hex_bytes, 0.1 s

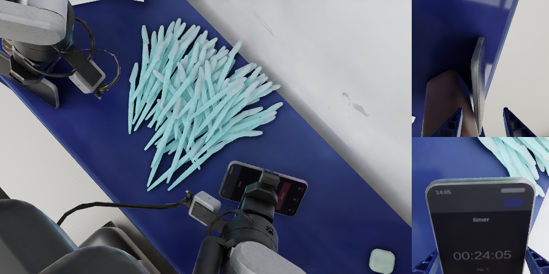R 95 938 70, 10 84 53, 29 -53 79, 78. L -295 878 278, -27 96 -9, -53 -22 -82, 40. Camera 1021, 0 98 18, 100 0 0

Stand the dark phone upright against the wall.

82C83A81678F8098C66A58008008008008008009C3
